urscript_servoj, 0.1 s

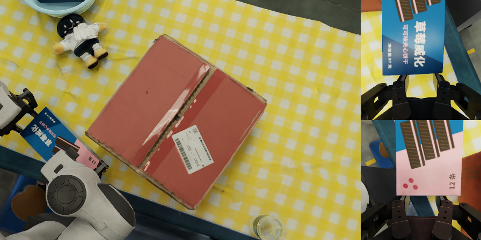R joints 54 7 10 -147 -4 163 -45, 208 193 99, 7 14 -99, 92 -38 1, 45. L joints -25 -17 61 -159 14 140 89, 296 413 106, -9 -17 -98, -93 38 2, 41. Camera 248 -42 1102, 19 7 -98, 35 -94 0
servoj([0.9510, 0.1185, 0.1718, -2.5646, -0.0675, 2.8393, -0.7822]) # right
rq_move(120) # right
servoj([-0.4377, -0.2942, 1.0668, -2.7787, 0.2523, 2.4418, 1.5499]) # left
rq_move(131) # left

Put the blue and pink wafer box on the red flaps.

servoj([0.9404, -0.0391, 0.1936, -2.5199, 0.0304, 2.6536, -0.8733]) # right
rq_move(119) # right
servoj([-0.2809, -0.5109, 0.9144, -2.7349, 0.3364, 2.2036, 1.4621]) # left
